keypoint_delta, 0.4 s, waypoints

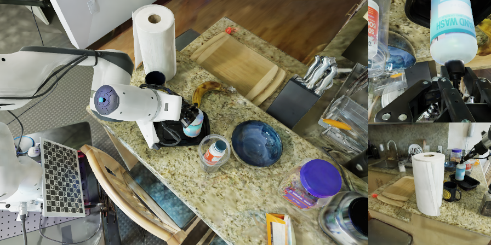R 46 713 417, 61 72 34, -48 -1 88, 26. Camera 887, 2 89 46, 100 -2 0

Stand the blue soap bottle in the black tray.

R500517500495498511506499491
